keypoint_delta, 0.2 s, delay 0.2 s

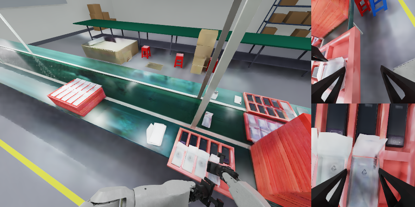R 410 841 183, 14 91 40, 95 0 -33, 79. L 358 870 55, 78 62 4, -38 52 -76, 88. Base. Camera 884, 0 72 69, 100 0 0

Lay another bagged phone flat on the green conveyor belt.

R500506498494501498502501495 L500488497510500516506477512 B500500500
